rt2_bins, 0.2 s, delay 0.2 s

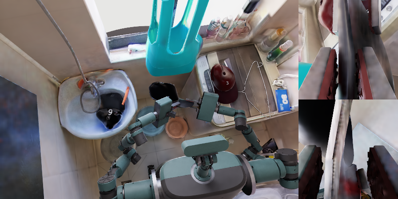R 378 -53 1024, 39 92 -3, -77 31 -55, 22. L 368 11 1057, 31 -85 -42, -57 19 -80, 9. Camera 158 193 2127, 24 -4 -97, -17 -99 0

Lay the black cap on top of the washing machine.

0 128 128 128 129 128 128 255 128 128 128 128 128 128 111
